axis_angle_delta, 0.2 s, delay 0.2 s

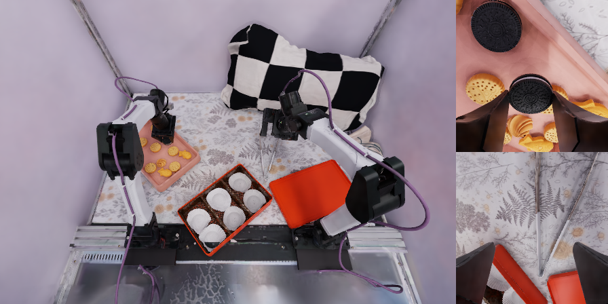R 364 -148 164, 56 21 -80, 0 -97 -25, 89. L 414 305 63, 23 0 -97, -3 -100 0, 45. Camera -122 12 857, 51 2 -86, 1 -100 -2

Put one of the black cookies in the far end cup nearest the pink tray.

right position: 0.0 0.0 0.0
left position: -12.4 -6.0 4.1; rotation: 0.00 -0.08 -1.00 13.2; gripper: 2.9
